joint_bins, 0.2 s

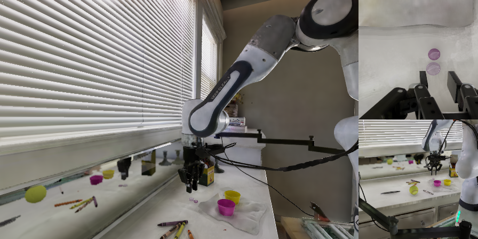R joints 7 12 -24 -132 7 144 13, 502 -160 50, 0 -1 -100, 56 83 -1, 31. Camera 425 517 330, 19 -98 -2, -98 -19 1

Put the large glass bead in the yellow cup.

127 128 129 128 128 128 128 91
